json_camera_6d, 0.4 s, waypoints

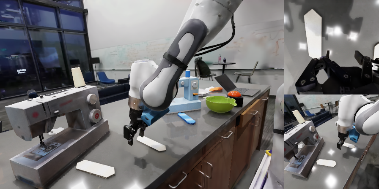R -26 200 615, -8 92 37, -62 24 -75, 72. Camera 414, -7 -97 -25
{"arm": {"position": [-0.026, 0.200, 0.615], "rotation": [0.780, 0.292, -0.553, -0.620, 0.244, -0.746], "gripper": 0.072}}

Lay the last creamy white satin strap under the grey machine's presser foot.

{"arm": {"position": [0.061, 0.188, 0.653], "rotation": [0.719, 0.314, -0.620, -0.691, 0.225, -0.687], "gripper": 0.072}}
